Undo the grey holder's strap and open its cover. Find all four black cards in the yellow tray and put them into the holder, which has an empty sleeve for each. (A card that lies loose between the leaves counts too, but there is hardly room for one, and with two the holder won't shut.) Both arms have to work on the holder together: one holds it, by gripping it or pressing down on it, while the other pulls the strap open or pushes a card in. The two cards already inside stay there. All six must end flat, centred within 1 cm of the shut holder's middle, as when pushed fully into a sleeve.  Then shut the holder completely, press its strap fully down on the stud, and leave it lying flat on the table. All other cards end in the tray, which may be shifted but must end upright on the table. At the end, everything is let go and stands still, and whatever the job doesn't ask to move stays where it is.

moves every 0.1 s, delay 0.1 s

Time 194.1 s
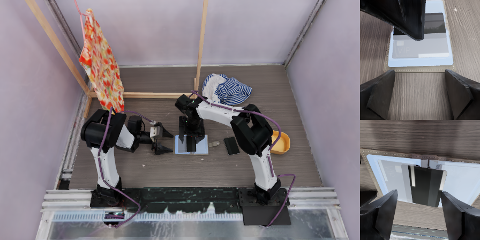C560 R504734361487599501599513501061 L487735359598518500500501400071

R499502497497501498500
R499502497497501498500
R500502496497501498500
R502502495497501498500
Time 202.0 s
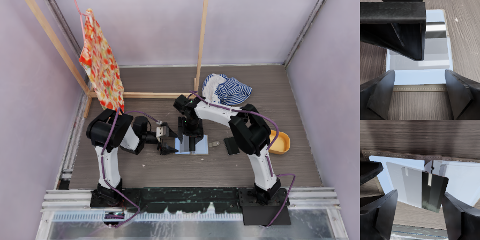C560 R503734361488599500599512500061 L493734358598518500500501400071

R502504499
R502503498
R502503499
R502503498
R502503499
R501504498
R502504499
R501503499
R503502499
R503500498
R503498498
R503496499
R502497499
R502497499
R499497498
R496497498
R492497499
R490497500
R490497500
R488497501
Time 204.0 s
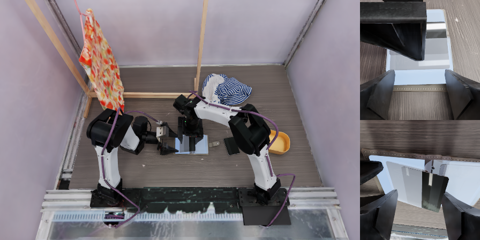C560 R503734361489599499599511500061 L493734359598518500500501400071

R485497501
R484497502
R482497502
R480497503
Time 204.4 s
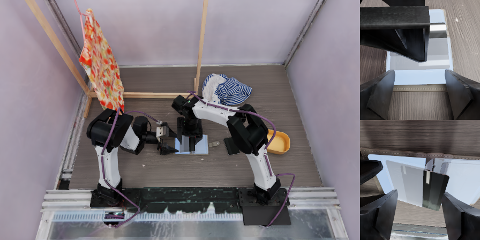C560 R502735360491600498600509500061 L493734359598518500500501400071

R481497504501500503500
R482496504502500504500
R483496505502500504500
R484496506503501505500
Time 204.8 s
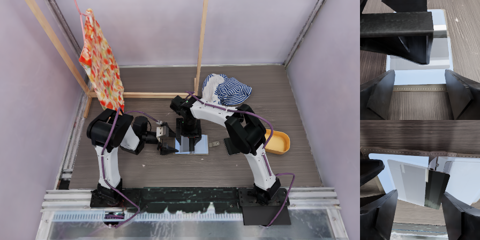C560 R502735359493600497600507500061 L493734359598518500500501400071

R484496506503501505500
R485494507503500505500
R486494507503500505500
R487494508503500504500
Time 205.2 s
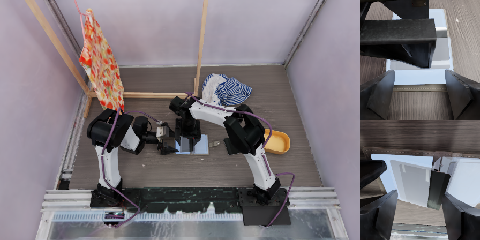C560 R501736359493600496600507500061 L493734359598518500500501400071

R491492507503500504500
R493491507503500503500
R497494504
R498495503
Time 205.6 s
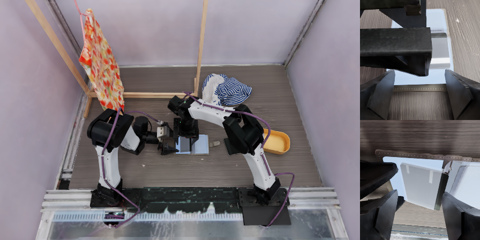C560 R498735360491600498600509500061 L494734359598518500500502400071

R498495503
R498495503
R498495503
R498495502
R498495502
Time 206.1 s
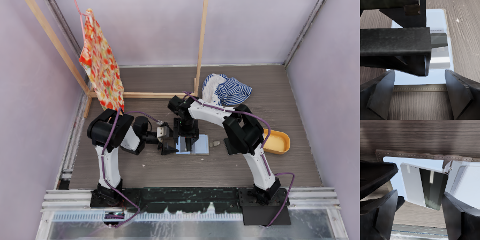C560 R498735360491600498600509500061 L494734359598518501500502400071

R498495502
R498496502
R498496502
R498496502
R498496502
R498496502
R498496502
R499497502
R499497501
R499497501
R499498501
hold
